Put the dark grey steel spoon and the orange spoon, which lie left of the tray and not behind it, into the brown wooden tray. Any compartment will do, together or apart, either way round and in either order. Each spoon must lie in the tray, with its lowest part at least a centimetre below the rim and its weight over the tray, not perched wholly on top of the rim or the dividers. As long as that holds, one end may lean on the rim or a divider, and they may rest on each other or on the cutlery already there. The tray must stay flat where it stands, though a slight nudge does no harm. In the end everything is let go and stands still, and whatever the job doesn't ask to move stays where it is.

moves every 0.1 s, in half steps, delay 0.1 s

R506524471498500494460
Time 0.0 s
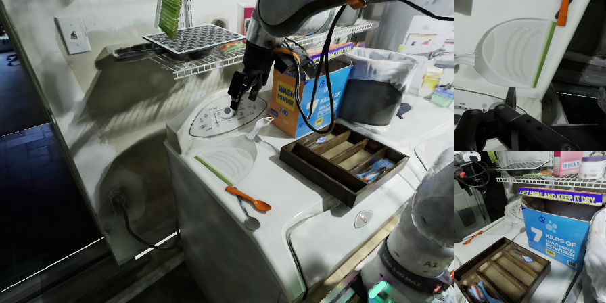C536 R507583413476597507441491420089e608501325

R512546440497500488460
R519580405495500483460
R525602385495500476460
R531618381497500474460
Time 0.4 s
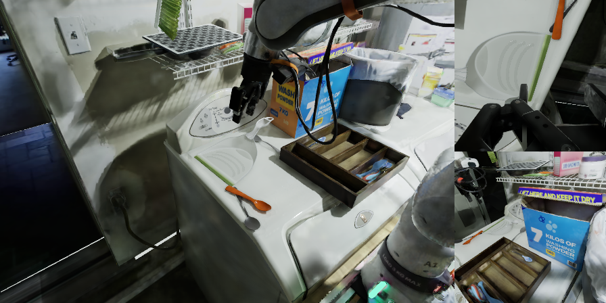C536 R508591405481598503441492420061e607501324

R534628386499500473468
R530626408500500477478
R525624428501502481487
R515606456501502487500
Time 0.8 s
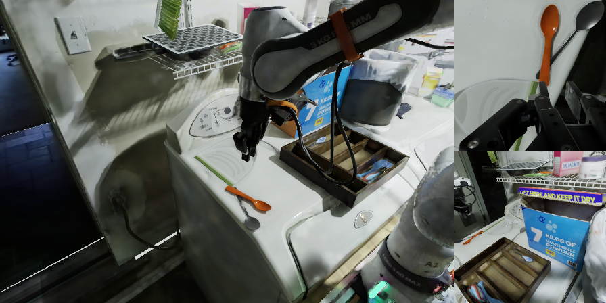C536 R512610388495600500441497419025e606501323

R506590477502502491500
R500556494
R496528501
R495508504
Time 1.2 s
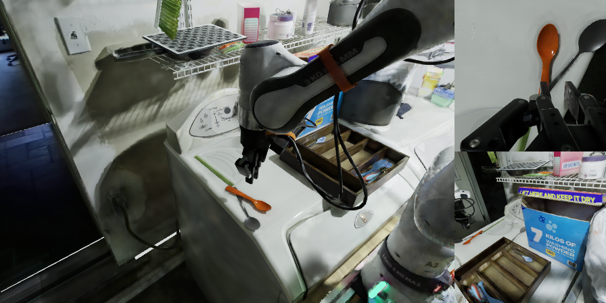C536 R514623383500600499441499419024e602501326

R495500504
R495496504
R497496503
R497496503
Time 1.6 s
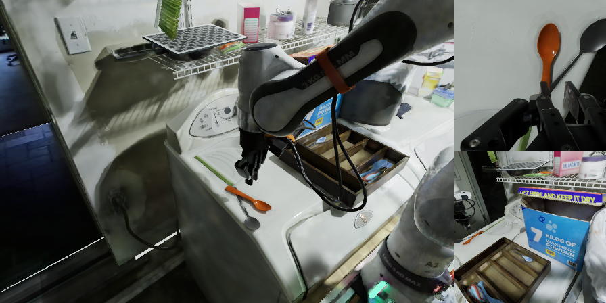C536 R514624384500600499441500419024e601501326

hold
hold
hold
hold
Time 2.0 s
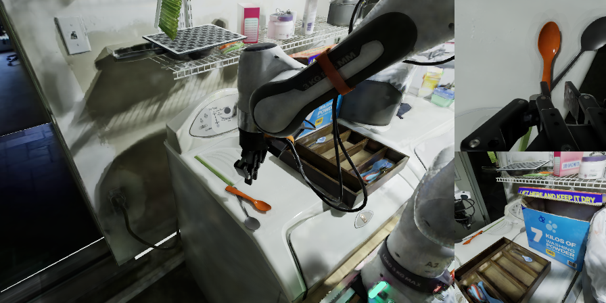C536 R513624384500600500440501420024e601501326

hold
R502528499500502500500
R502556499500506500500
R504562499500506500500
R506574498
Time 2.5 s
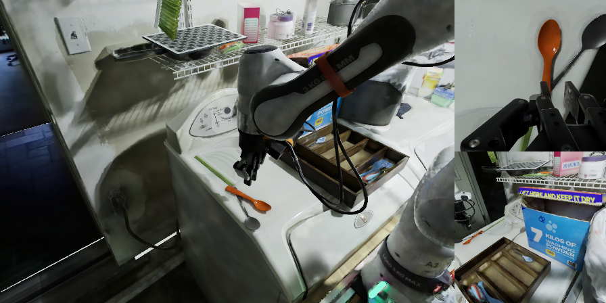C536 R513626384499600501439501421024e600501327

R506572498
R504568501
R504560501
R504546501
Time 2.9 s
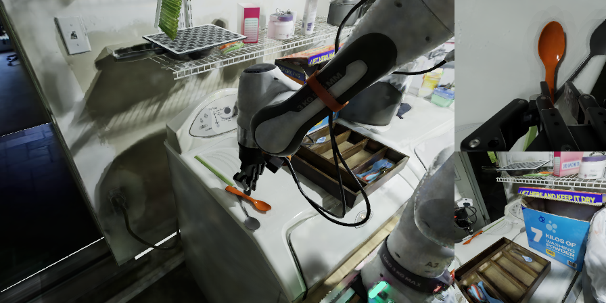C536 R513635384499600501438501421024e595501332

R505538503
R507534502
R507532504
R509532504
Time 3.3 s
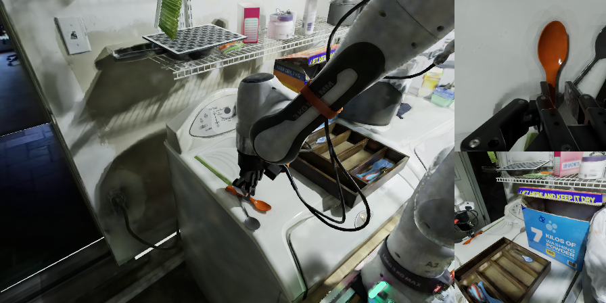C536 R513639384500600501439500421024e592501335

R509528504
R509524504
R509522504
R509522504
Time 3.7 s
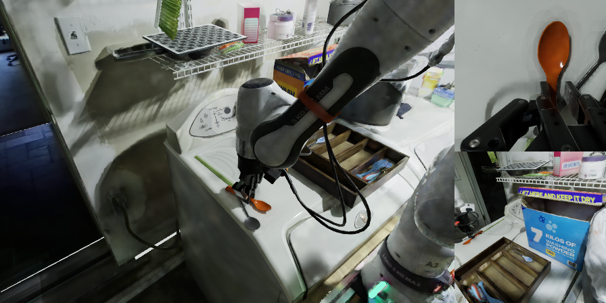C536 R513642383500600501439500421024e590501336

R509522504
R509520504
R510516506
R510514506
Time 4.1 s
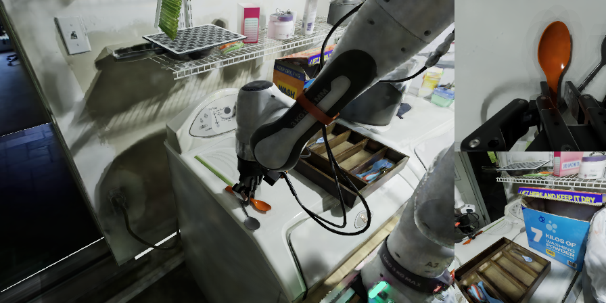C536 R513643383500600501439500421024e589501337

R510512506
R510510506
R509510504
R509510502
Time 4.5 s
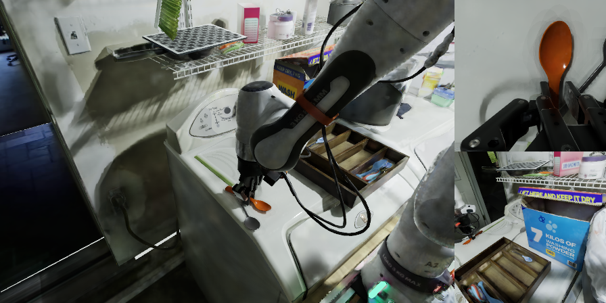C536 R513643384499600501438501421024e589501337

R509510502
R509510502
R509510502498502499477
R509510502498502499477
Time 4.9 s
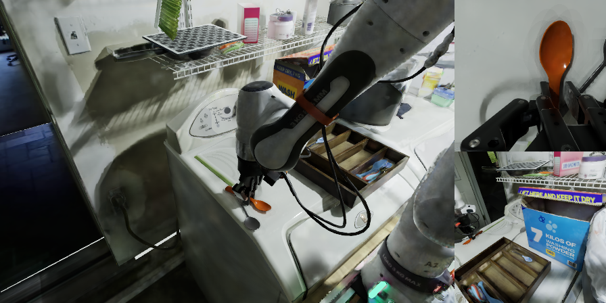C536 R513643384499600501438501421022e589501337

R509510502498502499480
R508504500498502499487
R508504500498502499487
R508504498498500499487
R508504498
R508504498
R508504498
R508504498
R510470497
R510436497
R530394502498504499490
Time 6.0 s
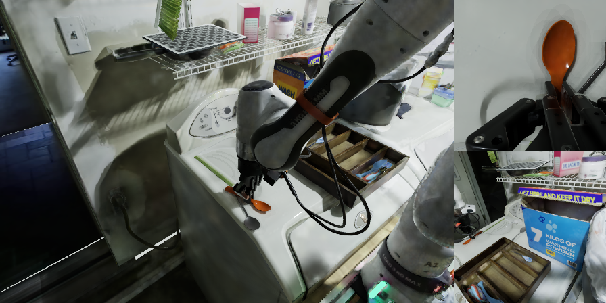C536 R513643384500600501438501422013e590501336

R542354509
R581356521499508502490
R613374526499512504490
R641412528499514504490
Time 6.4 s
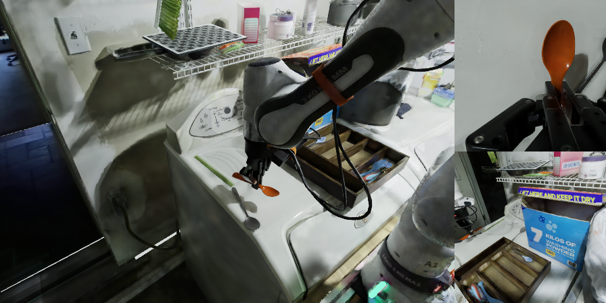C536 R520629388502600501434502425013e600501328

R659444525497516505490
R665468524497514505490
R665478524499514504490
R661486525501514504490
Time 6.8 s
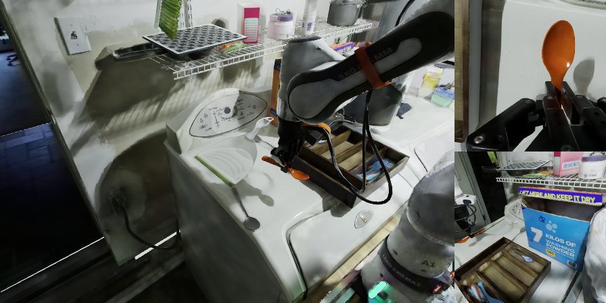C536 R543622395502600500426501432013e613503315

R657492526501514504490
R641498522501512504490
R626504520499510504490
R595510512499506504490
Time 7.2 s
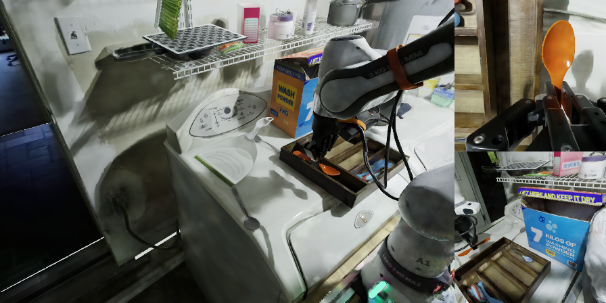C536 R566624401502600500420502441013e617507306

R567514508
R534508503
R511500501504496505490
R499494502504494505490
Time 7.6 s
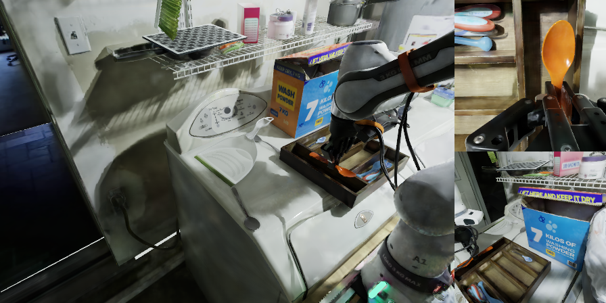C536 R577627402502600499417501444013e617508303

R497492503503494503490
R497490503503494503490
R497490503503494503490
R496490501501496504490
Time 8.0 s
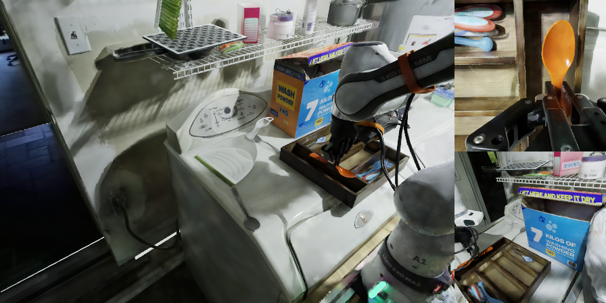C536 R578627402502600499418501443013e617508303

R496492501
R498494499
R497496497
R496500495
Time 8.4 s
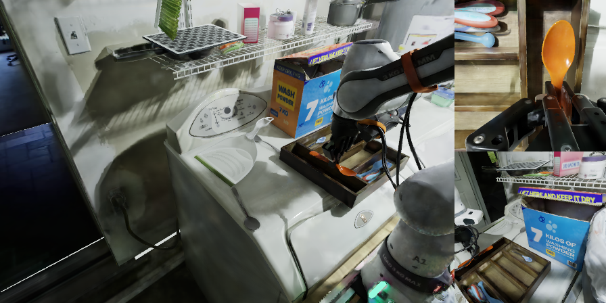C536 R578626403501600501418501442013e617508302

R496500495
R496502495
R496500495
R496500495
R497500497
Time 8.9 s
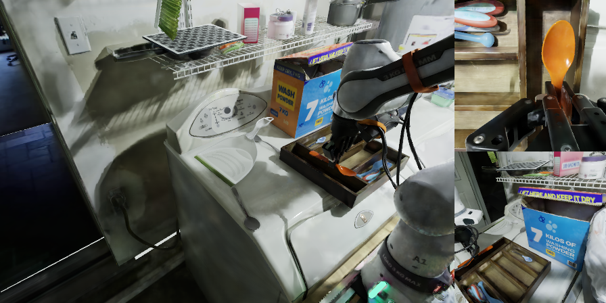C536 R577626403500600501419501442013e618508302

hold
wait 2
R499522504
R498540509
R499544511
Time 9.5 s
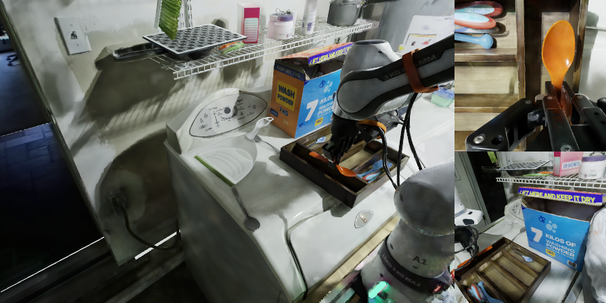C536 R577626402500600500419500442013e618508303

R498552513
R499552513
R499548513
R499544511
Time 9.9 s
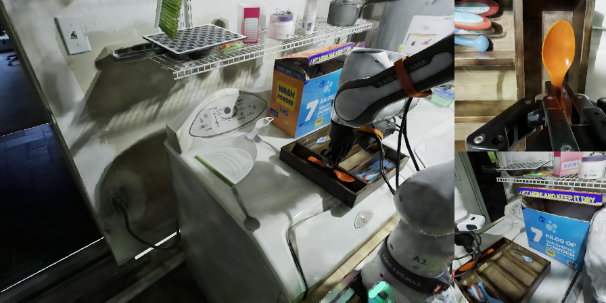C536 R577632402500600499418499442013e616506307

R501538510
R501530510
R501526510
R501526510
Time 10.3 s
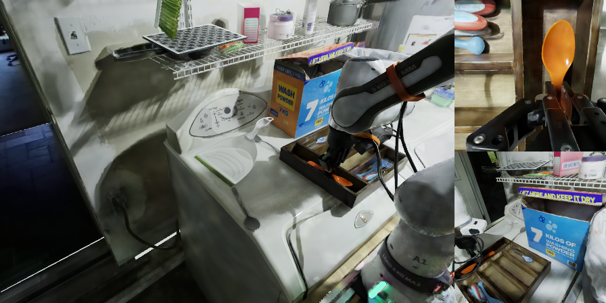C536 R577636402500600498418499442013e614504311

R501528510
R503528510
R503524510
R503518510
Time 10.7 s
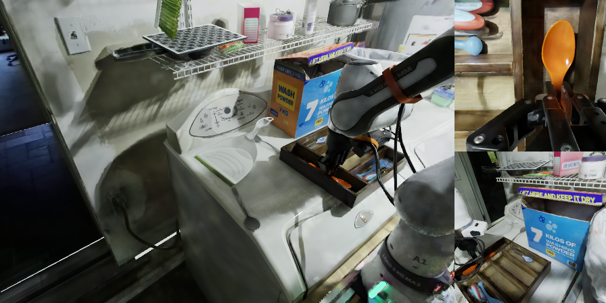C536 R577638402500600499418499443013e613504314

R503514510504498499514
R503512510504498499510
R503510510504498499510
R502510508
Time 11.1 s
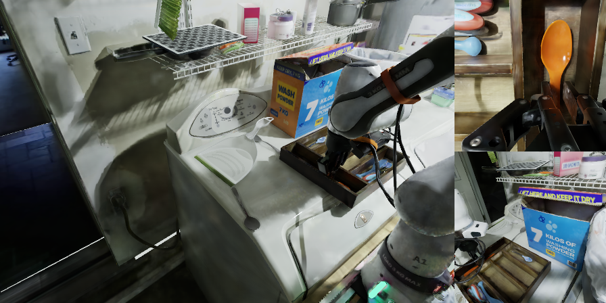C536 R577639403500600499418499443022e612503315

R504510507
R504508505
R503504503
R504502501
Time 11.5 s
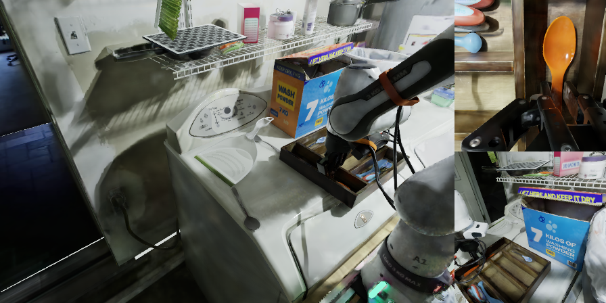C536 R577640403500600500419500442022e612503316

hold
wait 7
R500466500
R500432500
R488386495500502500500
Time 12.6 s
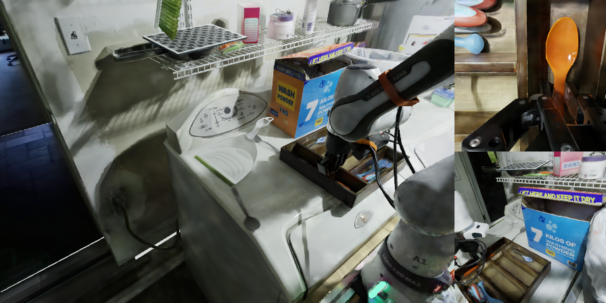C536 R577640403501600499419500442022e612503315

R476348494
R430360474505508503500
R388390451504514505500
R356432431502518506500
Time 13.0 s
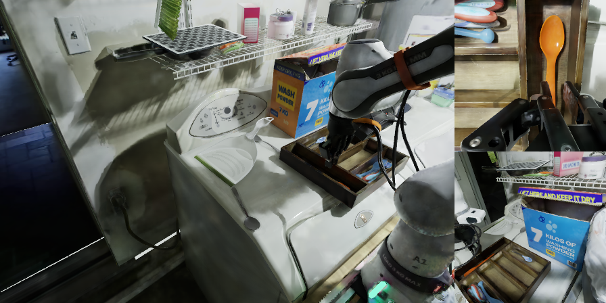C536 R574624403502600500417502444022e616507305

R343464422499518502500
R340482421497518503500
R339490423494520502500
R336494428494520502500
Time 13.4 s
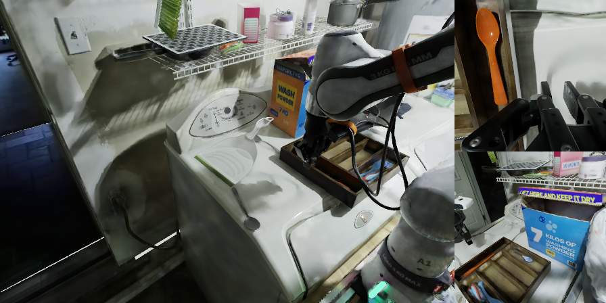C536 R554619393501600503413502451022e618509302

R333500431494520502500
R329506434495520504500
R327512433493520504500
R341518437492518502500
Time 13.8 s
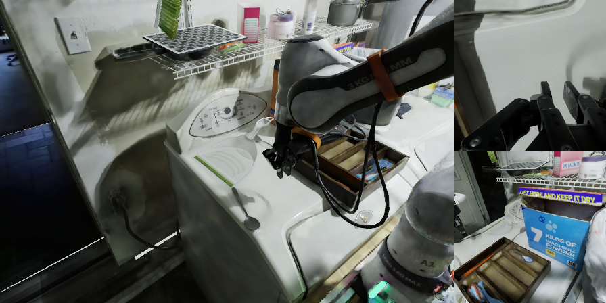C536 R533620384501600504409503459022e613505308

R352522440492518502500
R380526451492514502500
R406530460490512503500
R435520471490508503500
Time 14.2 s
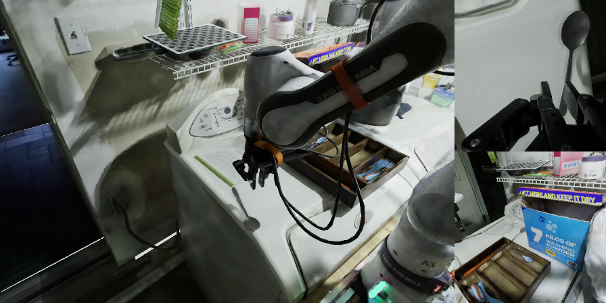C536 R516624377501600504406503466022e604502317

R457508479492506502500
R468496484495504504500
R473490487
R477488486
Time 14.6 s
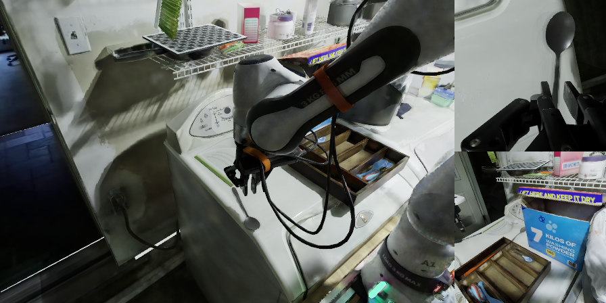C536 R512627376502600501405502467022e599501322

R479488485
R482490487
R487494489
R493498491
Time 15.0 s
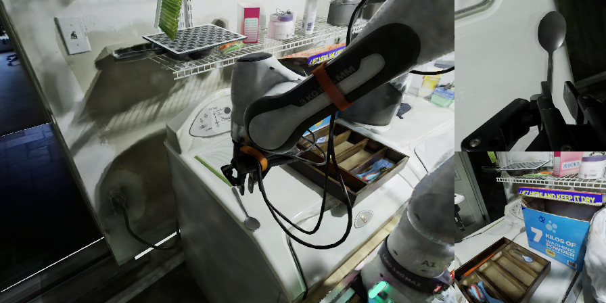C536 R509626375500600501405500468022e599501322

R501500496
R503502497
hold
hold
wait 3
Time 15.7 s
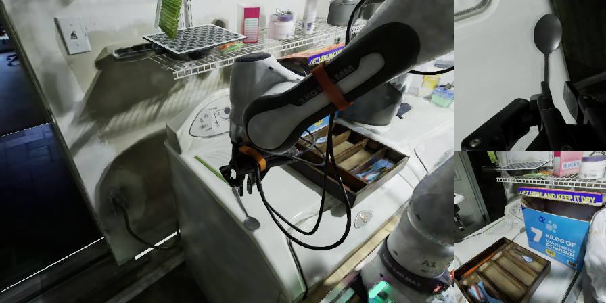C536 R509626374500600500405500468022e598501322

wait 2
R501526502500496500500
R501550502500494500500
R501552504500494500500
R501562504502492501500
R502562508504492501500
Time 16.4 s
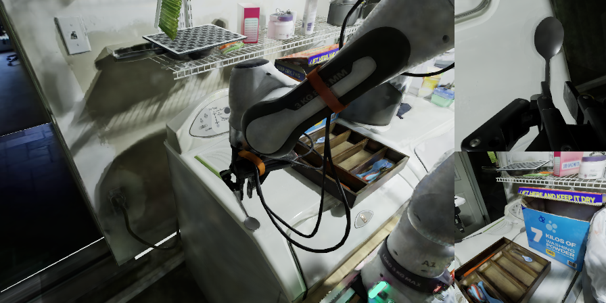C536 R509630374501600498405500468022e596501325

R502560508504492501500
R505554509504494501500
R503538512507496502500
R503532512507496502500
